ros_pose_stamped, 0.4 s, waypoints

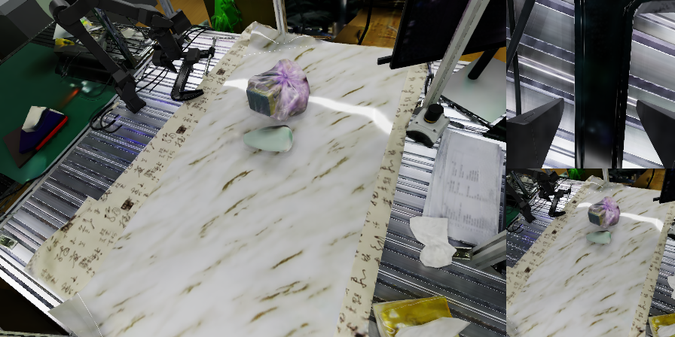R -22 -237 18, 12 -12 -99, -81 -59 -2, 70. Camera -968 161 686, 48 -28 -83, -71 -68 -18
pose: {position: {x: -0.0221, y: -0.2369, z: 0.0180}, orientation: {x: 0.888, y: -0.451, z: 0.080, w: 0.028}}
gripper: {position: 0.0699}

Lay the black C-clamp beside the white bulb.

pose: {position: {x: -0.0218, y: -0.2365, z: 0.0105}, orientation: {x: 0.887, y: -0.454, z: 0.078, w: 0.027}}
gripper: {position: 0.0702}
